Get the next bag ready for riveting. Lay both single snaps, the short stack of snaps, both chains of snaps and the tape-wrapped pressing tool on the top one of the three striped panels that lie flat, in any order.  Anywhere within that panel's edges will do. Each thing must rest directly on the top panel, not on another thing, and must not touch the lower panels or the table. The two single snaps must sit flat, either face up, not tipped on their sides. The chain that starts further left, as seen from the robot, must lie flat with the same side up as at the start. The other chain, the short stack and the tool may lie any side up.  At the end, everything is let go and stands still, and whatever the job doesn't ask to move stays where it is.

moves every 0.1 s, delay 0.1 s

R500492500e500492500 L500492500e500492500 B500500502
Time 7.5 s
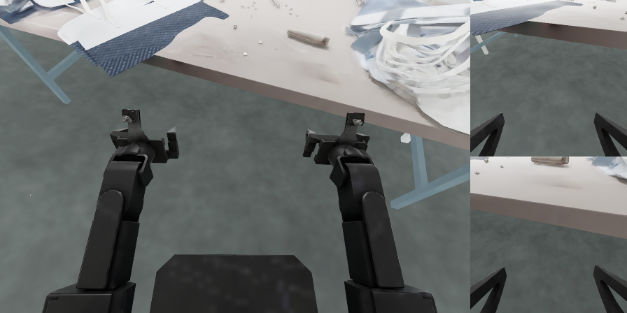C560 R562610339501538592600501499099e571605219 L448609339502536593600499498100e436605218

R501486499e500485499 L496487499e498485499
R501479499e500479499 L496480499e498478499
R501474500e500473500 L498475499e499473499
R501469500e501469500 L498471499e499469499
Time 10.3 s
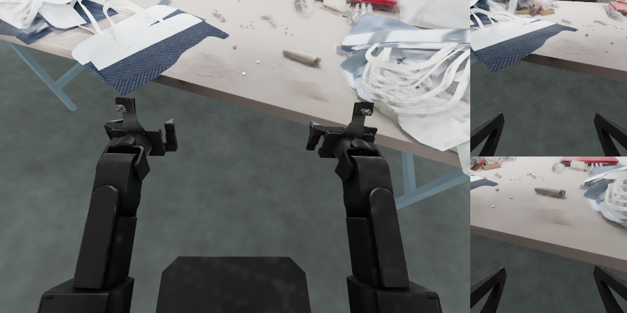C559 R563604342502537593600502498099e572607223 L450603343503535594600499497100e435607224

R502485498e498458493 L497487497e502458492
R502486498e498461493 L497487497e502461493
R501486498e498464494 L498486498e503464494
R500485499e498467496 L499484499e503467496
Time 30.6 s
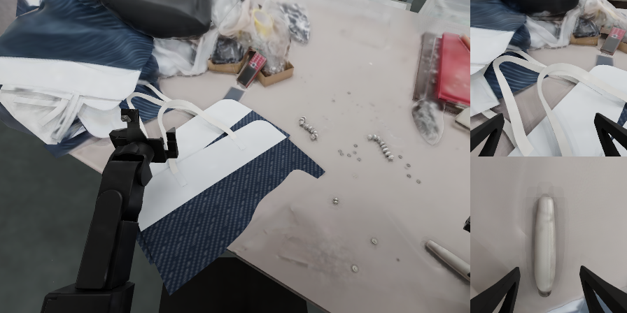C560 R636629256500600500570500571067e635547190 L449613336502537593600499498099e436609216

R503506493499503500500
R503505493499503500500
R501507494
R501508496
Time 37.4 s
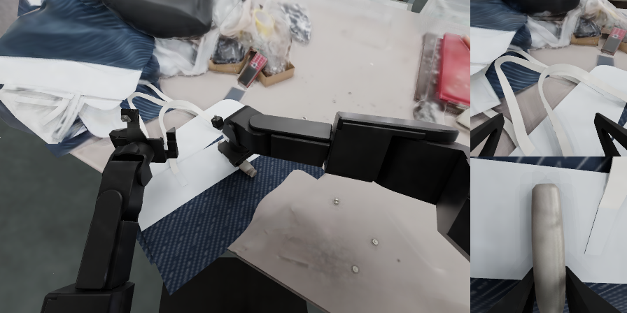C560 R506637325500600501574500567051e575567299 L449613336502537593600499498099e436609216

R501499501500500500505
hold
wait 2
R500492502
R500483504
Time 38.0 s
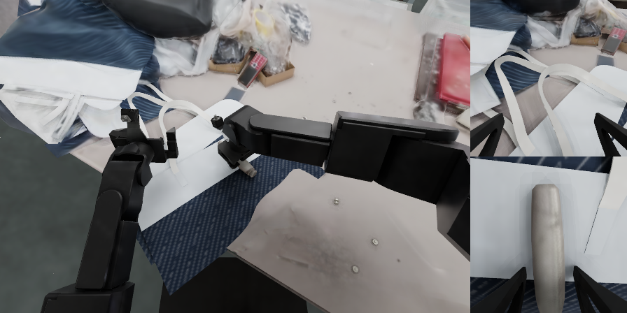C560 R506636325501600500574500567053e577566300 L449613336502537593600499498099e436609216

R512473501501501501490
R524468494501502501490e530474505
R548478483501510501495e550477494
R564486478503514499500
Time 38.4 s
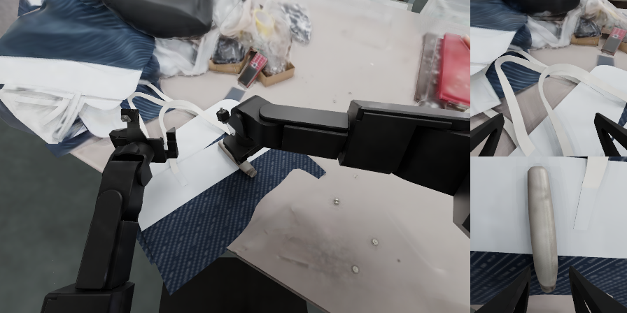C560 R515626324500600501580499560043e586561298 L449613336502537593600499498099e436609216

R568498464499518500500
R565503460498521501500
R561502462499523502500e554499460
R561498467501525502500e552495457
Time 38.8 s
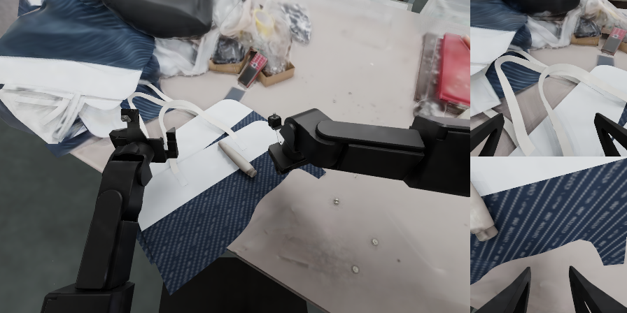C560 R542626311501600500595499532043e608558286 L449613336502537593600499498099e436609216

R563499466500524501500
R561503464499524501500
R551509470498523500500
R541513478499521501500
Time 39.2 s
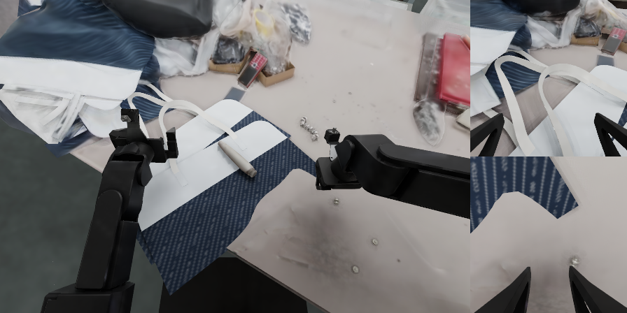C560 R568628298500600500600500494043e625558268 L450613336502537593600499498099e437609216

R521516488500516501500
R511517493499512499500
R502510499500506500500
R498506499
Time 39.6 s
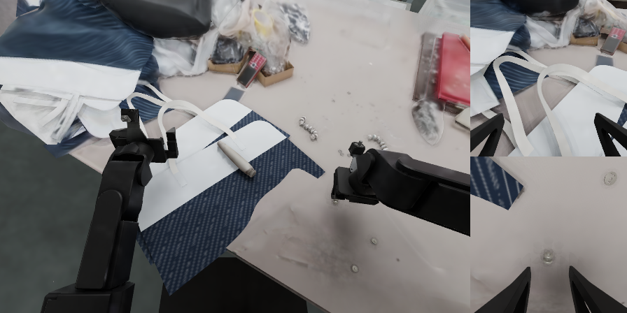C560 R573632296501600501598499481043e628560260 L449613336502537593600499498099e436609216

R496503498
R497503498
R497503498
R497503498
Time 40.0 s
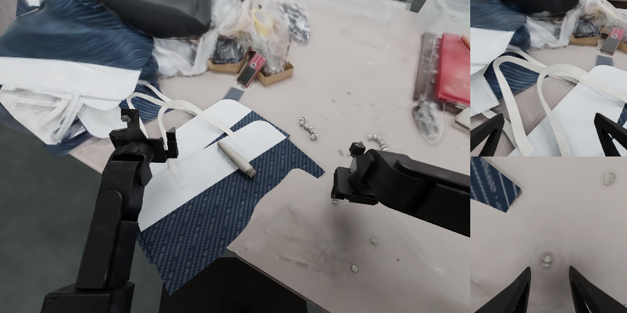C560 R572632296500600501598500481043e628561260 L449613336502537593600499498099e436609216

R498502498
hold
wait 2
R499502499
R499504499
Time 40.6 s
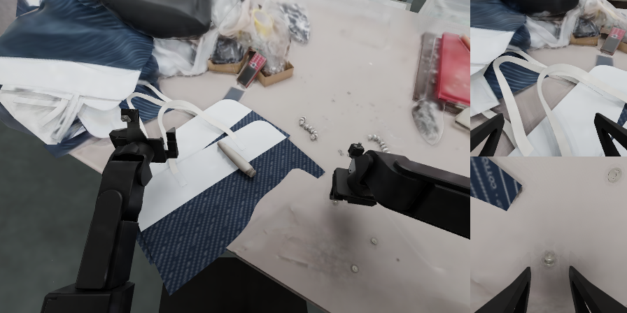C560 R572633296500600501598500480043e628562260 L449613336502537593600499498099e436609216

R499505498
R500506499
R500509500
R500512500
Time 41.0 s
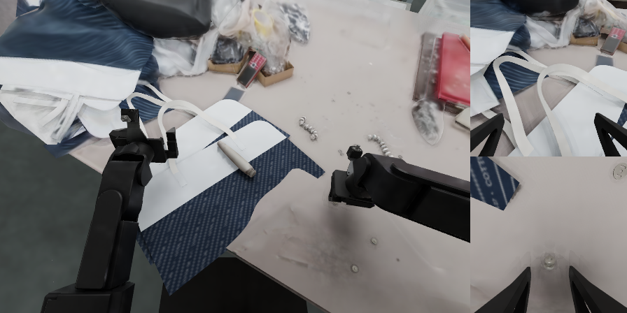C560 R572635296500600501598500480043e627563259 L449613336502537593600499498099e436609216

R500511499
R500508499
R500503500
hold
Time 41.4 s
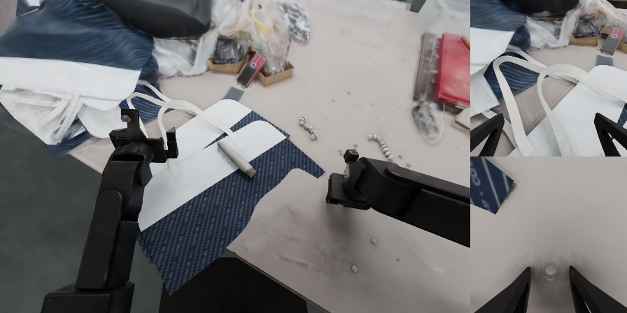C560 R572639295500600500598500480043e626565258 L449613336502537593600499498099e436609216

hold
hold
R500501501499499500484
R500502500499499500484
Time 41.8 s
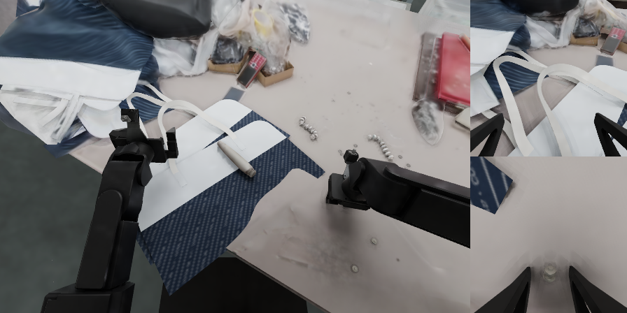C560 R571639295500600500598500481036e626565258 L449613336502537593600499498099e436609216

R501501501500500500473
R501500501500500500482
R501501500500500499492
hold
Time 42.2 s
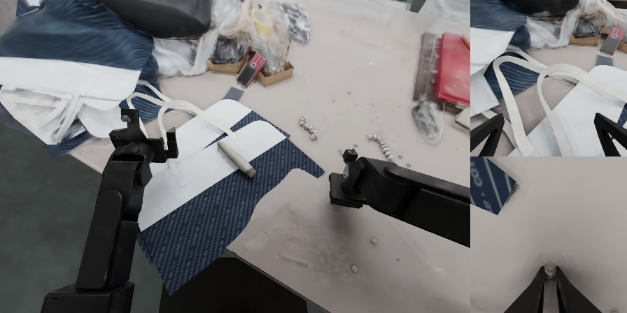C560 R571639296499600500598501481013e626565259 L449613336502537593600499498099e436609216

hold
hold
R501500500500500500505
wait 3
R501493501
R501486501
R494471503501494500500
R487458505502488500500
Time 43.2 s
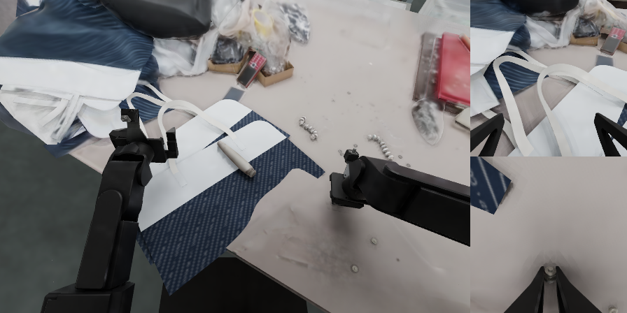C560 R569634295500600498599500484013e625562264 L449613336502537593600499498099e436609216

R470457512503483500500
R455464513502481501500
R436479515502478502500
R427489514502475503500
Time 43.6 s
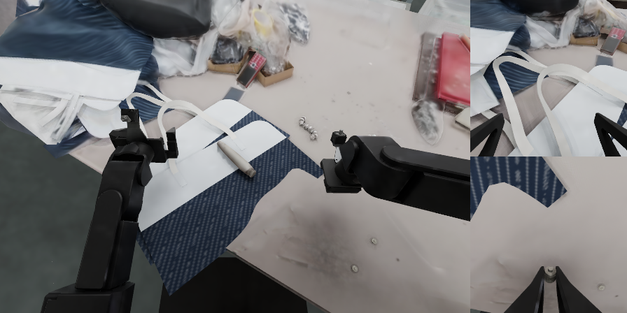C560 R556623300501600500600499505013e618557276 L449613336502537593600499498099e436609216

R430495513500475502500
R438497517501477500500
R439497520502479499500
R437498519502479499500e442486539
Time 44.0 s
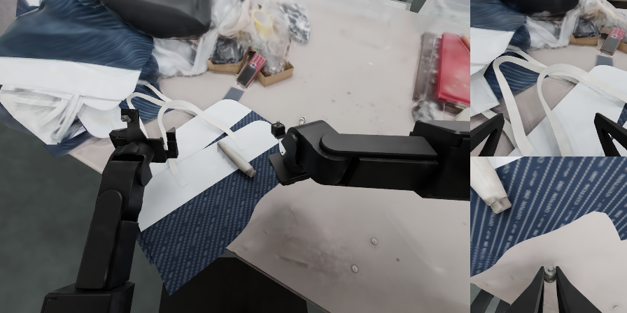C560 R524623306499600499590501543013e594557296 L449613336502537593600499498099e436609216

R437501519502480500500e440485534
R439502519501481499500
R455515513500485499500
R469527507500488499500
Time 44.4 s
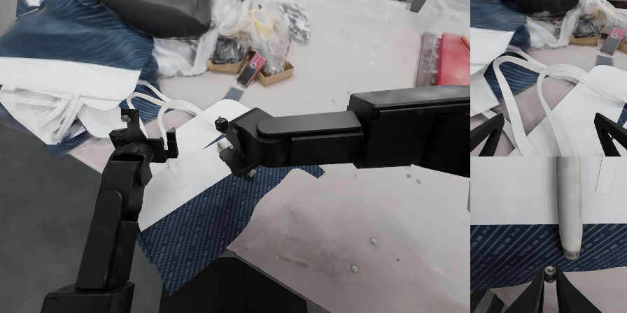C560 R502624311498600501576501565013e577556305 L449613336502537593600499498099e436609216

R490531500500495499500
R502532493
R503523489e496509496
R501514493e495503499
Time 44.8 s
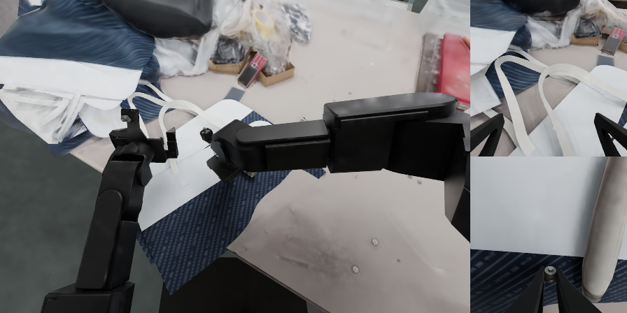C560 R500637310500600501574500567013e570559305 L449613336502537593600499498099e436609216

R499504496
R497499499
R498499499
R498499498
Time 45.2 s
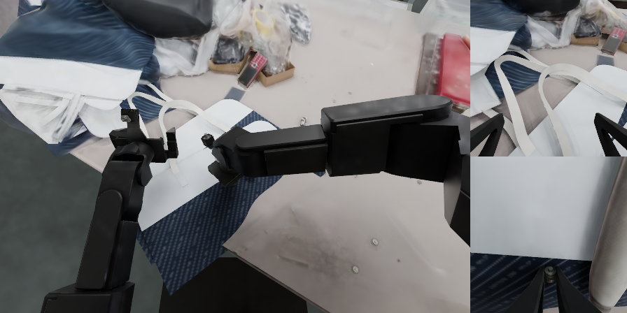C560 R500637310500600501574500568013e569560304 L449613336502537593600499498099e436609216

R498499498
R498499498
R498499498
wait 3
R500499500499500500522
R500499500500500500522
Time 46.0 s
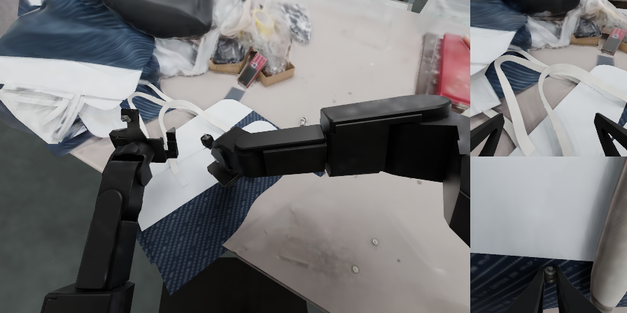C560 R500637310500600500573501568025e569559305 L449613336502537593600499498099e436609216

R500490504501500500515
R501483506
R512472502501500500510
R524467495500501500510
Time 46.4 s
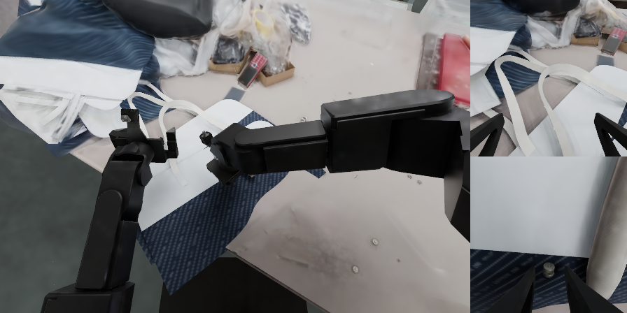C560 R501630309501600500573499569039e574556305 L449613336502537593600499498099e436609216

R547476483500500501506
R565487478
R573495471499500500500
R571498468
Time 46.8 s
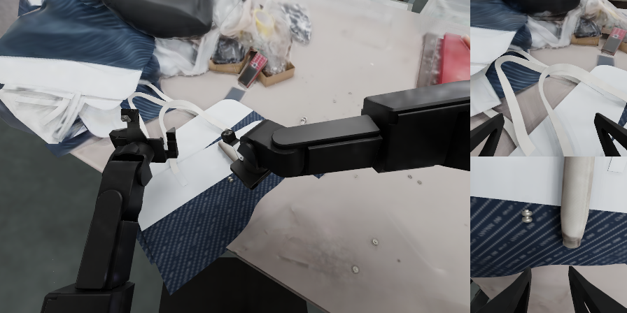C560 R524625302500600501573499568042e593550300 L449613336502537593600499498099e436609216

R568499466499498500500
R569500464
R570501463498499499500
R570501464498499499500
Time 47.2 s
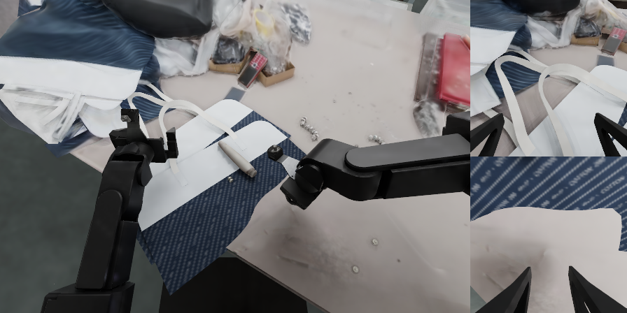C560 R550625290499600501570500572042e617543284 L449613336502537593600499498099e436609216

R570500465e559478439
R571500465499500499500e554474434
R570503465
R569502471500501498500
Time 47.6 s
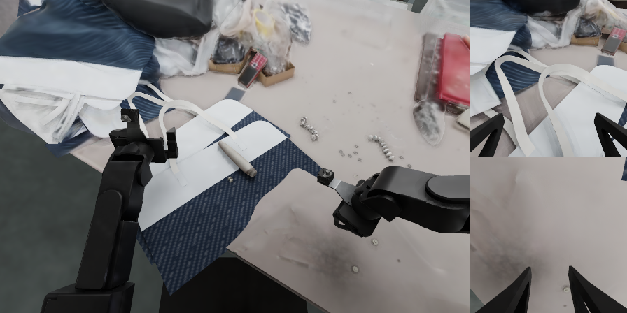C560 R572625279498600500568501574042e634535266 L449613336502537593600499498099e436609216

R558510475
R551517481500503496500
R531520489499501497500
R517519491498502497500
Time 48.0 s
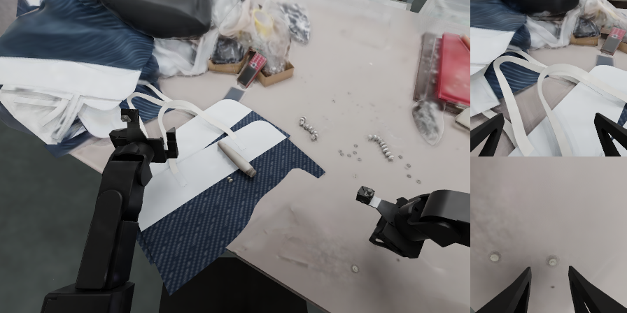C560 R588631271498600500567501574042e641529253 L450613336502537593600499498099e436609216

R510511496e501506495
R505506496e501505494
R502501502
R504499504
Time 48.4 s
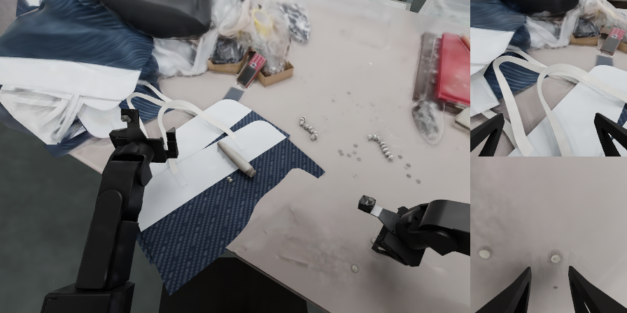C560 R589633270499600499568501574042e641530253 L449613336502537593600499498099e436609216

R504500501
R504500501
R504500500
R503500500
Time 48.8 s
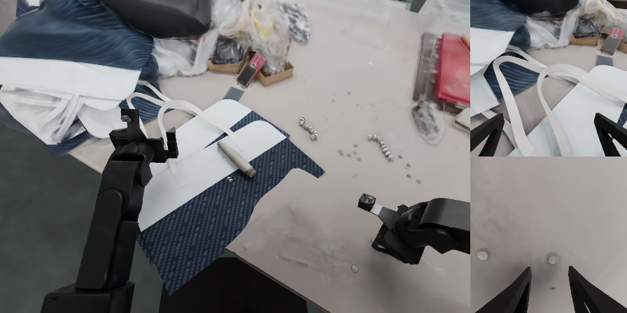C560 R589633270499600499567501574042e641530252 L449613336502537593600499498099e436609216

hold
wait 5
R503502500
R504505501
R504508501
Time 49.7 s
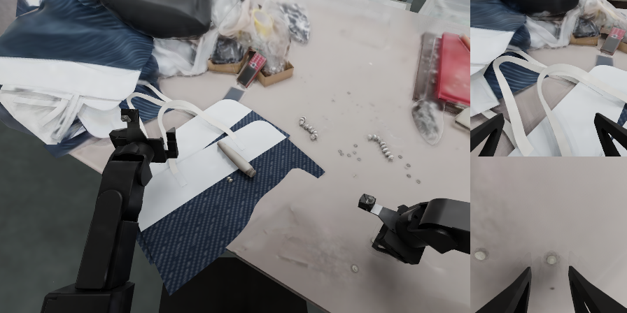C560 R590634270500600499568500574042e641530252 L449613336502537593600499498099e436609216

R502509500
R500510499
R497511499
R494510500
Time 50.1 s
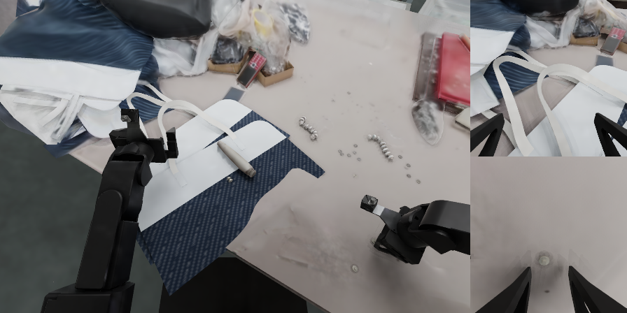C560 R593637270501600500569499573042e641531253 L449613336502537593600499498099e436609216

R494507500
R495504500
R495503499
R494502499
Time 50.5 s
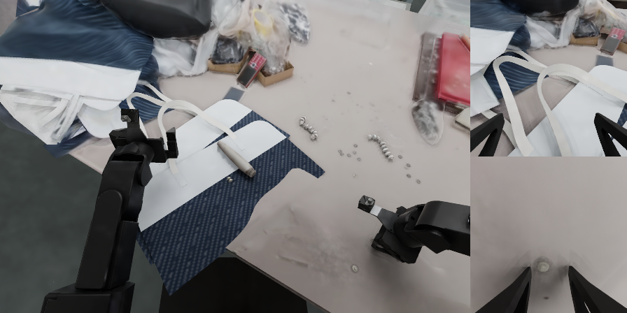C560 R592638271501600500569499573042e640532254 L449613336502537593600499498099e436609216

R494502500
R494502499
R496502499
R498501498
hold
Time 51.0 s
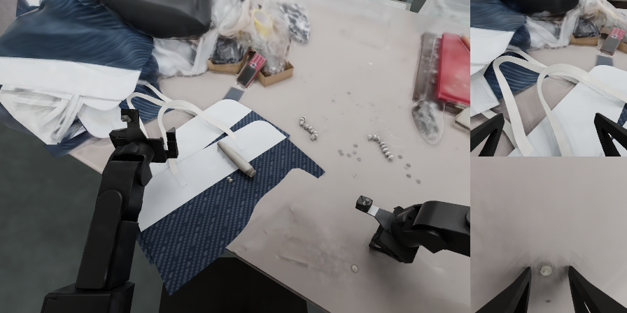C560 R591639271500600500568500574042e640533254 L449613336502537593600499498099e436609216

hold
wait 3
R500501500500499501485
R500502500500499501485
R502502500500500500474
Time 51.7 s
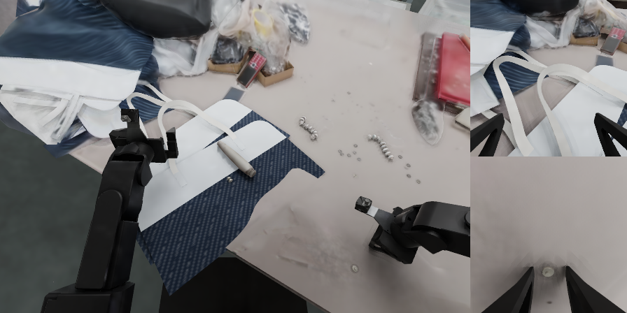C560 R591639271499600500567501574026e640533254 L449613336502537593600499498099e436609216

R501501500500500500483
R500501500500500500492
hold
hold
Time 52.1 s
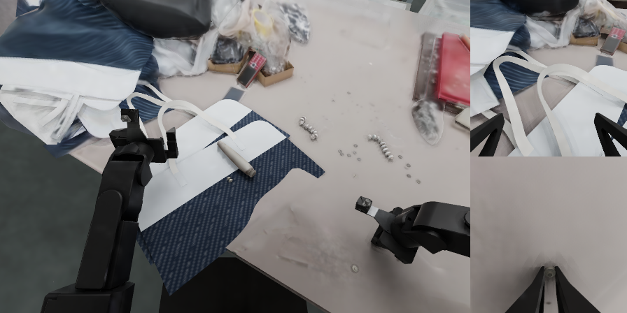C560 R591639271499600500567501574012e640533254 L449613336502537593600499498099e436609216

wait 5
R500493500500500500495
R500485500500500500506
R493469504
R487454510
R467455521504503502500
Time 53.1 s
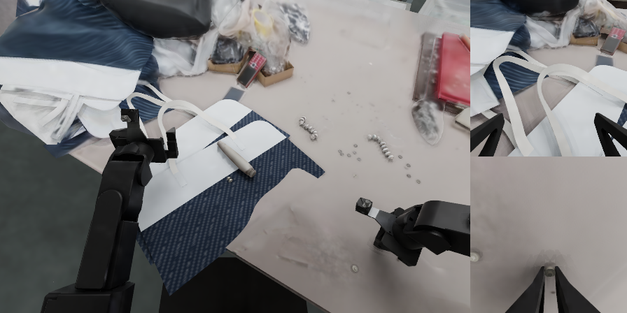C560 R589632269502600497566501575012e639533256 L449613336502537593600499498099e436609216

R448462528504503502500
R429476530502499504500
R421485532503498506500e468540550
R427491531503499504500e462541547
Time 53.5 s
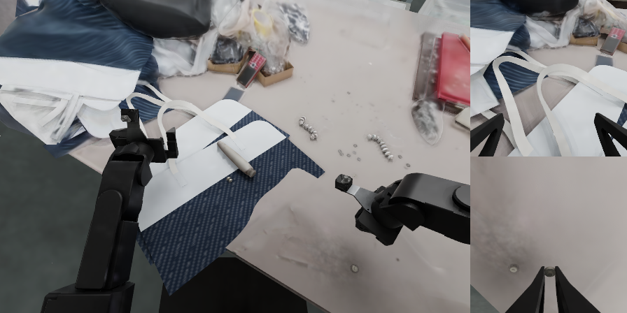C560 R568623281503600499570499571012e632539267 L449613336502537593600499498099e436609216

R431494527502501503500
R433495528
R434496532502501502500
R437495535502502501500
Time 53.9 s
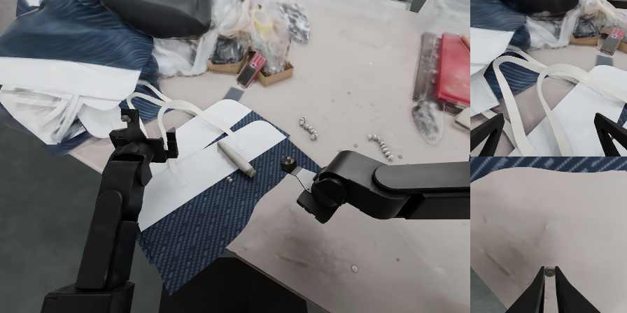C560 R540623288500600498570501571012e612553286 L449613336502537593600499498099e436609216

R437494537502503501500
R437495537502503501500
R438498535502503501500e436493535
R451510529502503500500e446494525
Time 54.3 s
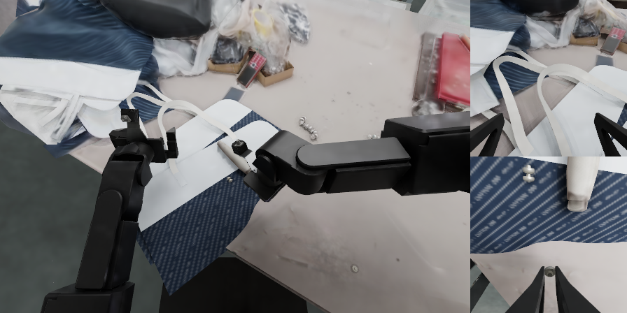C560 R510624300498600498572503569012e586559299 L449613336502537593600499498099e436609216

R466520526504501498500
R488531509500502498500
R502533497499502498500
R507523495
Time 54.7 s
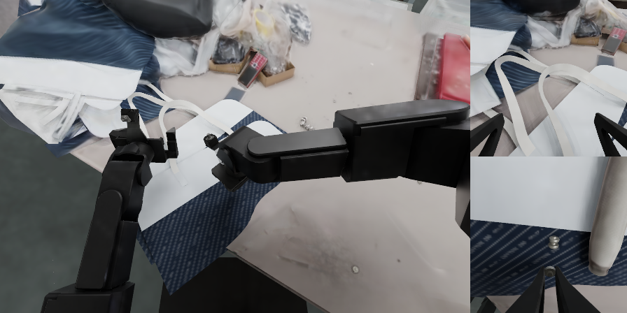C560 R504634303499600500573501568012e575561302 L449613336502537593600499498099e436609216

R505513499e498500500
R503504503e499495503
R503499503
R502497505
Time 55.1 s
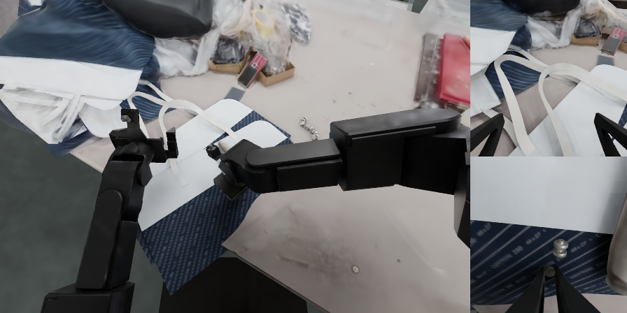C560 R504637302499600500573501568012e574563302 L449613336502537593600499498099e436609216

R502497505
R502497505
R502497504
R502497503
R501498501
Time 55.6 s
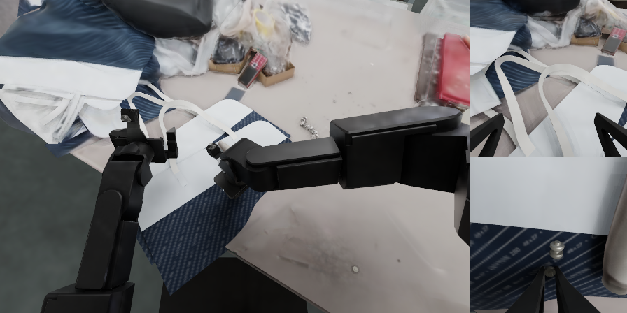C560 R504637303499600501573500568012e574563302 L449613336502537593600499498099e436609216

hold
hold
hold
R501499500500500500523
R501500500500500500523
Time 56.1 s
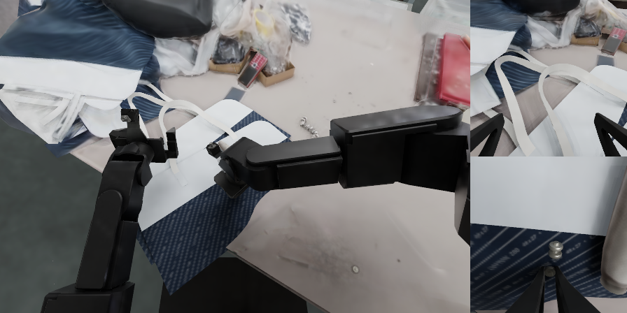C560 R504637303499600501573500568019e574563302 L449613336502537593600499498099e436609216

R501500500500500500515
hold
hold
hold
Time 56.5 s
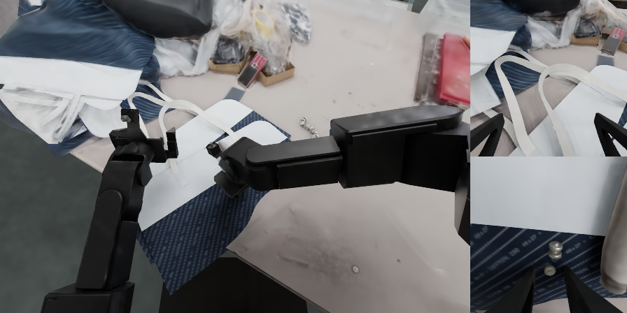C560 R504637303499600501573500568033e575561303 L449613336502537593600499498099e436609216

hold
R501492502
R501484505
R510473499500500501510
R521467490500501501510
R540475473500500501507
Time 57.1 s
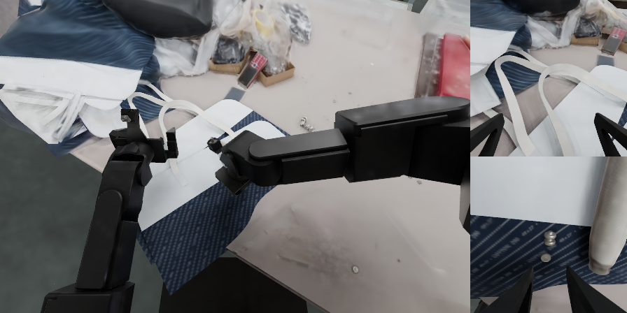C560 R511628301500600500574499567041e582557302 L449613336502537593600499498099e436609216

R550484463e548486488
R558494453499496501500e553490481
R560497452498495500500
R558498453499497500500
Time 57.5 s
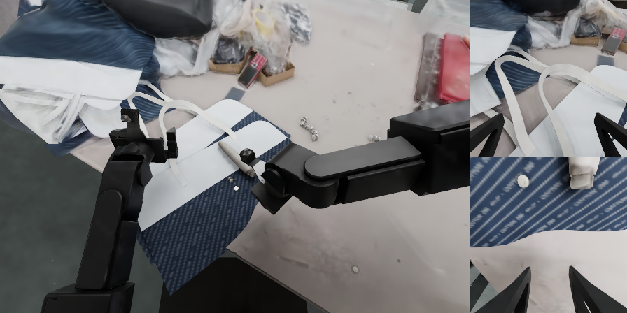C560 R533625287500600502572499569042e601552294 L449613336502537593600499498099e436609216

R558500449498497500500
R557501446497497500500
R559500448497498500500e560491442
R558502450497498500500e560487433
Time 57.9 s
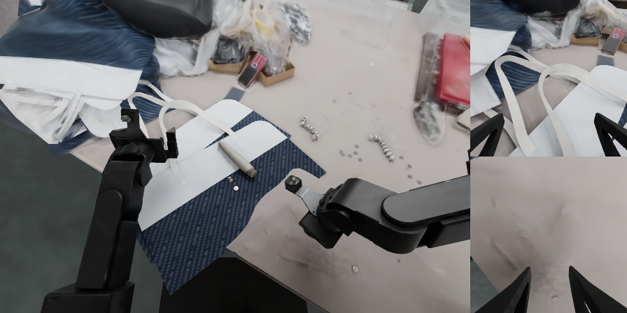C560 R556625269499600502568499573042e622546277 L449613336502537593600499498099e437609216

R559505449496501499500
R546509464500500499500
R536515469499499499500e524488457
R520519478497499499500e512502472
